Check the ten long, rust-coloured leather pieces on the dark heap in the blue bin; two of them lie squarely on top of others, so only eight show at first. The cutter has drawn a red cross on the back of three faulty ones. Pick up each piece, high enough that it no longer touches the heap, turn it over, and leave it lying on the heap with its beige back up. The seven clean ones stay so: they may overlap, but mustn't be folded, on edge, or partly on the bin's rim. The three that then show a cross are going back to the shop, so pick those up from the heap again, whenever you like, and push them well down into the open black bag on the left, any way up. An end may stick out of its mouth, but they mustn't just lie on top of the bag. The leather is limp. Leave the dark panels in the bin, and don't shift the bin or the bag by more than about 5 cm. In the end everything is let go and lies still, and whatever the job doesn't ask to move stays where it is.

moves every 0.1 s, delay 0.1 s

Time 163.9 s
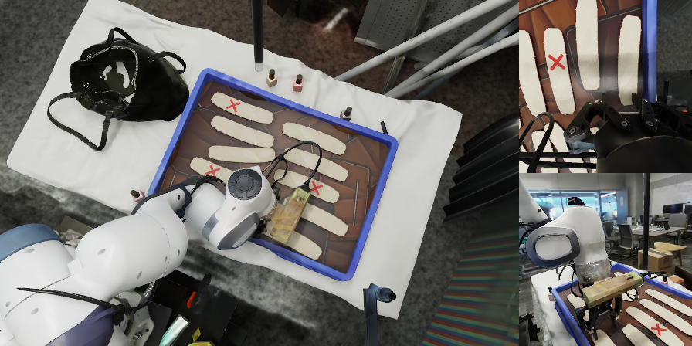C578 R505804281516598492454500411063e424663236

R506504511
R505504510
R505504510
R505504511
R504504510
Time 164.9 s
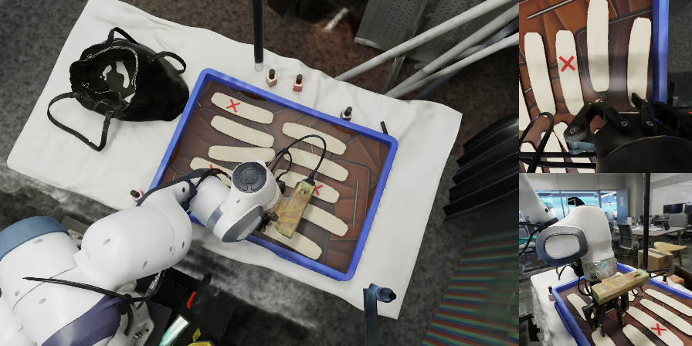C578 R508804285517598493454502411063e426664239

R499504504
R499504504
R499504504
R499504504
R499504504
R499504504
R498504504
R498504503
R498504503
R498504503
R497497501499501501490
R496490498499501501490
R491489493498501501492
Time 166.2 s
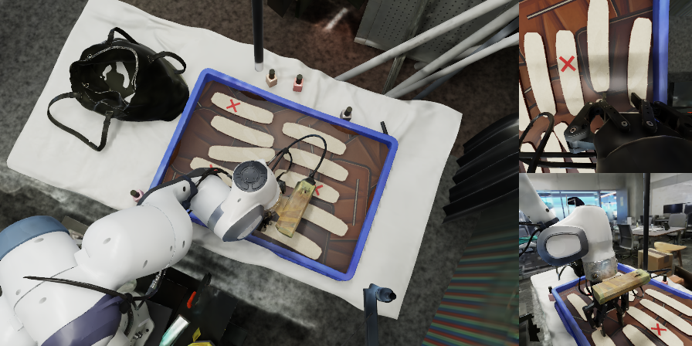C578 R508804285516598493454501411056e426664239

R487491489
R483490485
R482490484498500502500
R481489482498501502500
R481489481497501502500
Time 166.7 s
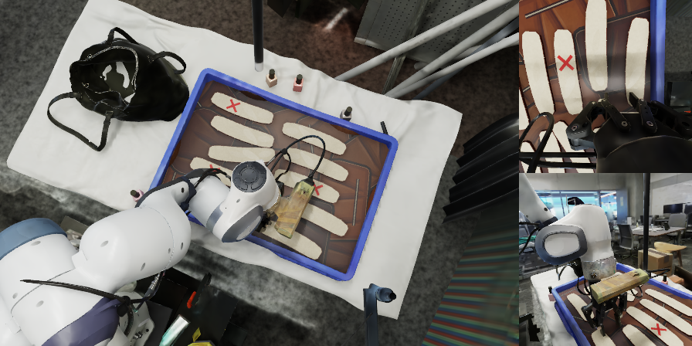C578 R507804284515598492455500411052e425664238

R482489481497501501500
R483489482
R485489484
R486488485
R486488484
